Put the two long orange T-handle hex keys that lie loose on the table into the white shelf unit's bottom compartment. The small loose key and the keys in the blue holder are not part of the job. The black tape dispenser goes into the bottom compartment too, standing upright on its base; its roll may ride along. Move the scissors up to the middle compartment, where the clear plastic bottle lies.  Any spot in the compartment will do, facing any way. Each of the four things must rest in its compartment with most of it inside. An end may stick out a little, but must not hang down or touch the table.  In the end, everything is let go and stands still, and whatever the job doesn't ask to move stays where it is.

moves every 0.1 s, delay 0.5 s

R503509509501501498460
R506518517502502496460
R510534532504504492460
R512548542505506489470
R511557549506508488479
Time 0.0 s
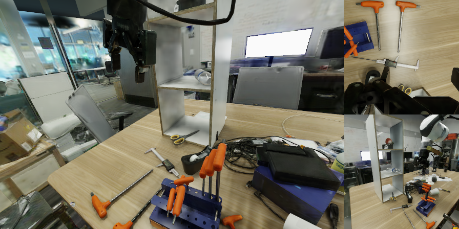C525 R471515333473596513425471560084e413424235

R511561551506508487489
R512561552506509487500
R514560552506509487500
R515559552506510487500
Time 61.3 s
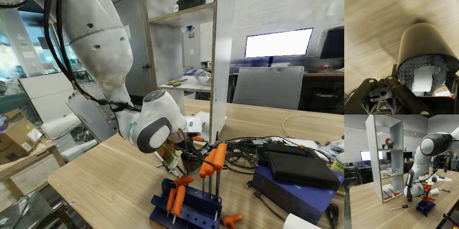C525 R516606364535591522448500585061e446463307

R502494501
R503493502
R503493503
R503494503
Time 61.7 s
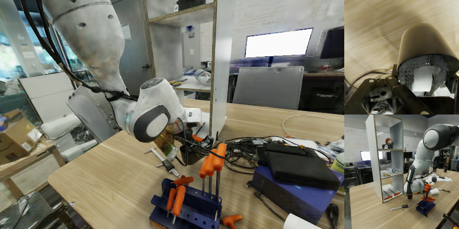C525 R515600364534591522448499586061e443458304

R503496503
R502499502
R502501502
R501502501
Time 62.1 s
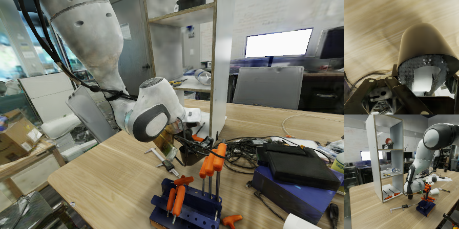C525 R515599363534592521448500585061e443457304

R501502501
R501502501
R501502501
R501502501
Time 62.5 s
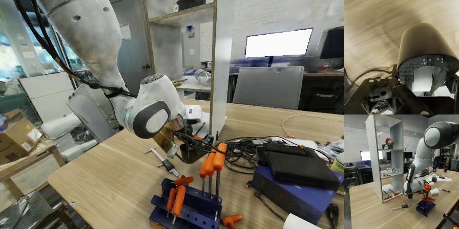C525 R516598363534592521447500585061e442456303

R501503501
R501503501
R501503500
R499502511500496499490
R497500522501492498490
R494499543504485495490
R492498559506480493490
R492499572509478490490
R495501577512478488490
R497504580514479487490
R498507582516481486490
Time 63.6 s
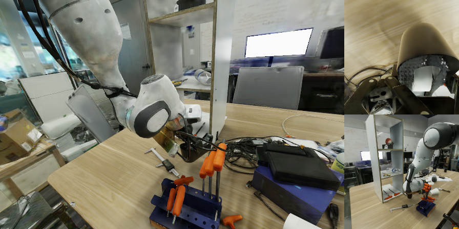C525 R515598368534591523442501582061e442458305

R500508578517483487490
R502508575517485488490
R506507560514489491490
R510505548511493494490
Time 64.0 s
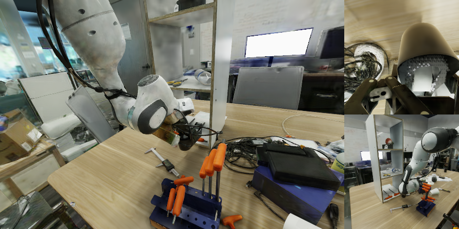C525 R510597392536584540424501565061e444466309

R513502538509495495490
R514500533508496496490
R514500530507497497490
R514501528506498498490
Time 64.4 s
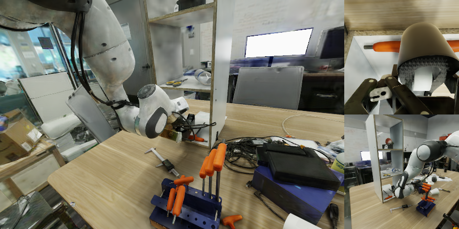C525 R509598410537576554416502555061e447476313

R514504527504498499490
R513507527
R512512524499499502490
R510517520496499504490
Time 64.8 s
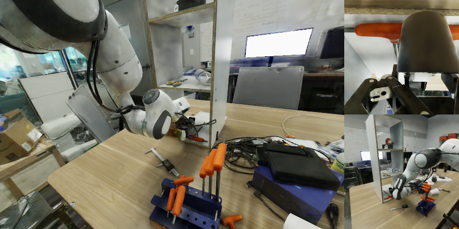C525 R512599420538571559415502553061e449485315

R509520517495499505490
R509521514494499505490
R508520512495499504490
R507520510495499504490
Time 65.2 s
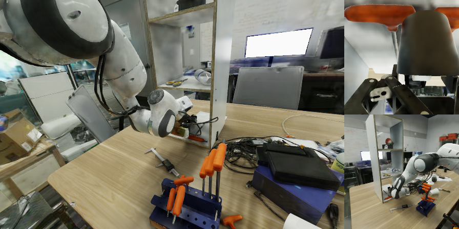C525 R516599427538570560415502552061e450490316

R505520506496499504490
R503521504496499503490
R502520501497499502490
R501518499
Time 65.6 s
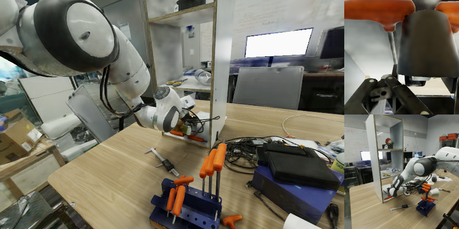C525 R518603431535576555415501552061e451495317

R500517497
R500516496
R500514496
R500514496
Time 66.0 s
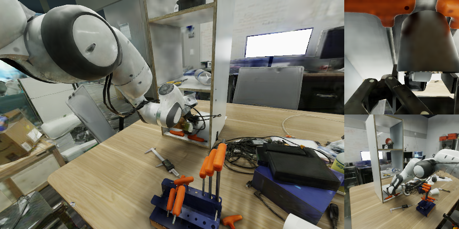C525 R519604433533579552414501552061e452498317

R500512496
R500509497
R500505499
R499504498
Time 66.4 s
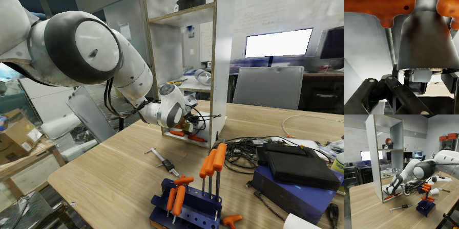C525 R519605434532579552414501551060e452500317

R499504498
R499504498
R499504498
R499504498
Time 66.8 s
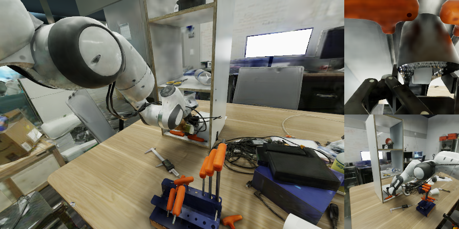C525 R520607433532579552414501550060e453501317

R499504498
R499504498
R499504498
R499504498
R499504498500501501524
R499504498500501501524
R499504498500501501524
R498503498500501501516
R498501499500501501508
R498498500
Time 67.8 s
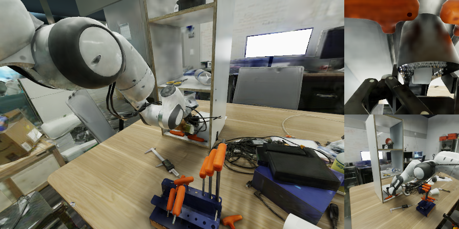C525 R520607433532579552414501550060e453501316

R498497501
R498498500
R499498500
hold
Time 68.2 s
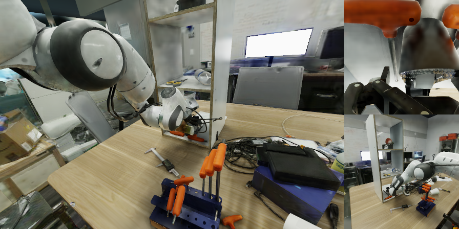C525 R520609433532580552414501551084e453502316

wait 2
R494492491
R489486482
R480479469
R474472458
R465471444
R458472433
R453473425498500501500
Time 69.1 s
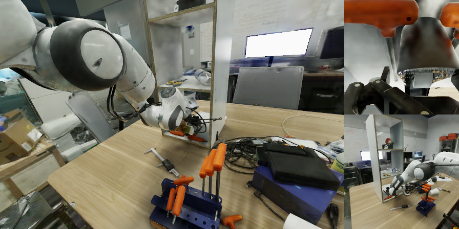C525 R519608432531580552414500552084e453499316

R451473420497500501500
R453473420497500501500
R455472422497500501500
R463474434
